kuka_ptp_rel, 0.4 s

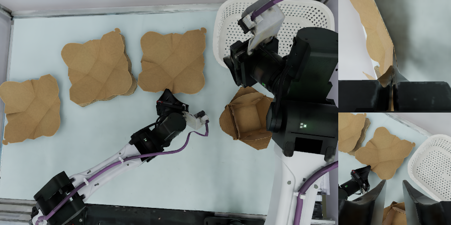R joints -6 108 123 -55 -37 -18, 473 -260 339, 67 54 -51, 56 -82 -12, 27. L joints -52 137 94 3 -31 61, 444 -82 48, 81 -21 -55, -55 4 -83, 0. Camera 295 -193 872, 10 13 -99, 2 -99 -13

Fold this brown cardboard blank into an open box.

R: PTP_REL {A1 10.47, A2 7.47, A3 10.94, A4 -2.54, A5 -1.71, A6 -4.10}
R: GRIP(21.6)
L: PTP_REL {A1 -2.14, A2 -15.65, A3 -10.88, A4 -5.31, A5 -3.41, A6 -3.24}
L: GRIP(0.0)
